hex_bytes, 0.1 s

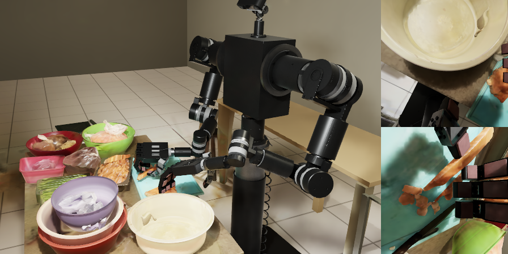R -244 883 1721, -53 65 -55, -76 -6 65, 14, tips -22 94 157, -30 118 148, -40 123 110, -37 142 86. L 25 794 1397, 21 54 81, 81 -56 16, 117, tips -35 -91 163, 57 -215 209, 53 -241 184, 46 -262 153. Base. Camera 926, 0 34 94, 100 0 0

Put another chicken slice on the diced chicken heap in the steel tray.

8C08257A3800800800E4280080080080080080080080080080080080080080080080080080009B800800800800800800800800800800800800800800800
